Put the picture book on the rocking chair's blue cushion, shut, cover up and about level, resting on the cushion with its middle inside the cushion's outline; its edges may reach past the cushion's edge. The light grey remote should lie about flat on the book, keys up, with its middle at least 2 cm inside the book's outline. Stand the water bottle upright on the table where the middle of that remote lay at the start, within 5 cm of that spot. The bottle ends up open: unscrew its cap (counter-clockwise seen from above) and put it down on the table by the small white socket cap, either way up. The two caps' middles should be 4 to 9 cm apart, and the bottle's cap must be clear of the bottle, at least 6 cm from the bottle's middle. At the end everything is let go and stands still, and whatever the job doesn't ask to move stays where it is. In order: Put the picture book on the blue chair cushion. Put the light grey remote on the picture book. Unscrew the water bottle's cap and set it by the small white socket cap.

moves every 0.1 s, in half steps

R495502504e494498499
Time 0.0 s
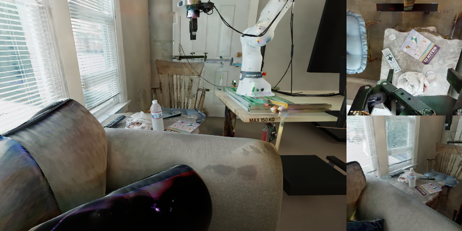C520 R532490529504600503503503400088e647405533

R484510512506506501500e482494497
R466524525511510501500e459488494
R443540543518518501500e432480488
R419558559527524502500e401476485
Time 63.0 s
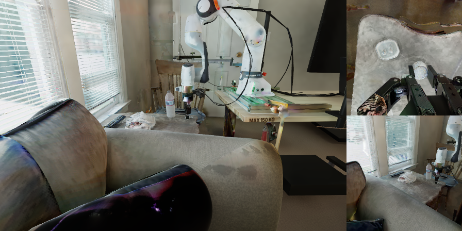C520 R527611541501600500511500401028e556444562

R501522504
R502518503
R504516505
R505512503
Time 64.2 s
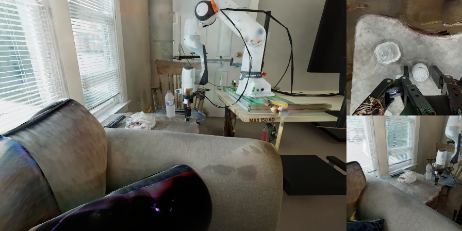C520 R528615541500600500510500400044e554448563

hold
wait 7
R500484500
R501468502
R503430500
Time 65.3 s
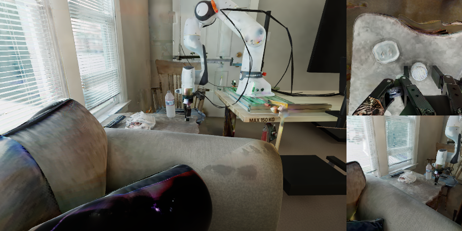C520 R527615541500600499510499401044e554448563

R505394503
R516364500503498498522
R528346500503498498522
R540348496505498496535
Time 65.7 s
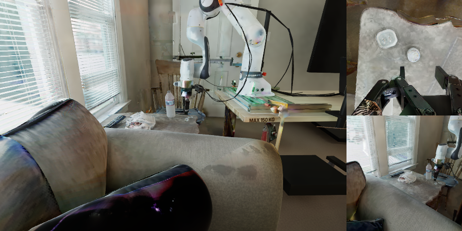C520 R524600539498600497509497400060e561436560

R552360502505498496526
R557388511508498494524
R557414513507498492515
R550444514507498492506
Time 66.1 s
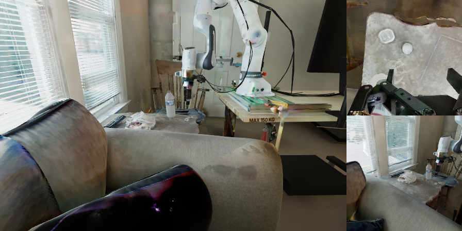C520 R526585538497600497509498400088e572423558

R544468513507498492500
R538482513507498492500
R533488512505498493500
R527490512505498493500
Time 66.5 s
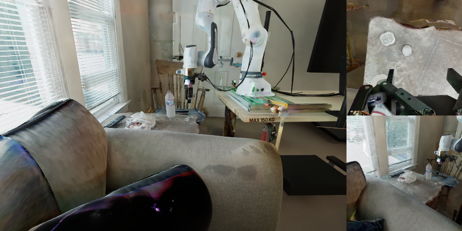C520 R528583538497600498509498400088e575420558

R526490513505498493500
R522490511503498495500
R513490507
R508492504
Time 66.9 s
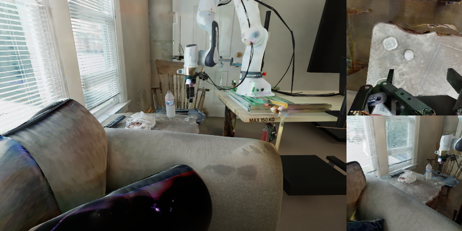C520 R530582539500600499510499401088e577419558

R501496502
hold
R496502498
R496504498
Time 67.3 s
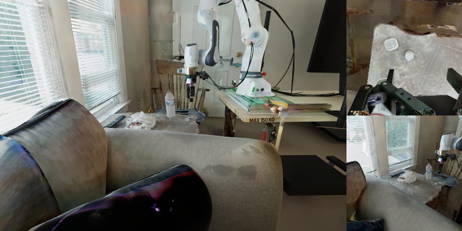C520 R531581540500600500510500401088e578418557

R497504500
R497504500
R497504500
R497504500
R497504500
R497504500
R497504500
R497504500
R497504500
R497504500
R497504500
R497504500
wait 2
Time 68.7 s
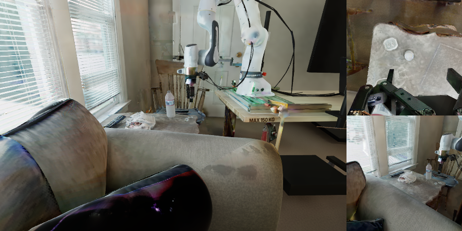C520 R531582539500600499510499401088e577418558

hold
hold
hold
hold
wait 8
